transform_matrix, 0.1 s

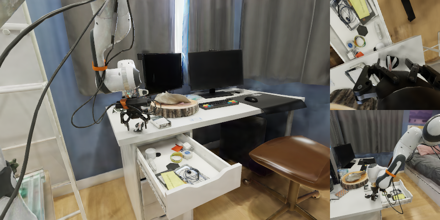R 485 367 16, 6 -4 -100, -81 58 -7, 87. Camera 131 -373 343, 57 78 -28, 80 -60 -6
matrix: -0.577 -0.815 0.057 0.485 -0.817 0.576 -0.040 0.367 0.000 -0.070 -0.998 0.016; gripper: 0.087

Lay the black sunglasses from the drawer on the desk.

matrix: -0.577 -0.815 0.053 0.479 -0.817 0.575 -0.043 0.359 0.005 -0.068 -0.998 0.077; gripper: 0.088
